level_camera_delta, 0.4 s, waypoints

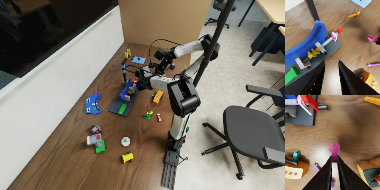R 109 717 765, -42 91 -4, 18 12 98, 13. L -14 668 609, -29 78 55, 89 0 46, 32. Camera 782, 0 79 62, 100 0 0

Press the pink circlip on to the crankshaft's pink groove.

R472491484464527497487 L500500500500500500501
